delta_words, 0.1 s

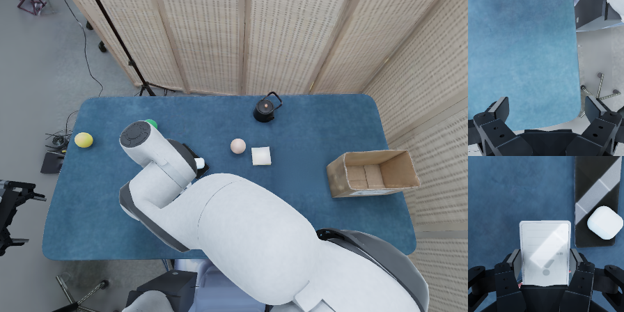R -203 724 196, 2 100 -3, 73 1 69, 53. L -466 508 39, 0 100 0, -11 0 -99, 85. Camera 833, 0 93 36, 100 0 0

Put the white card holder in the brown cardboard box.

R right 46 up 47 near 1 tipaway 1 cw 4 tipleft 1 close 40 L tipaway 0
